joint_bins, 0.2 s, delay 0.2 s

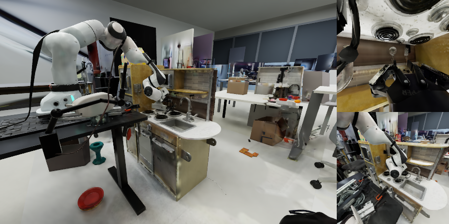R joints 21 61 -30 -106 151 118 -146, 725 -4 135, 84 38 -39, -41 91 2, 45. Camera -49 -955 404, 60 74 -29, 78 -63 0

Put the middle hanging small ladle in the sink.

125 133 130 135 133 127 127 127
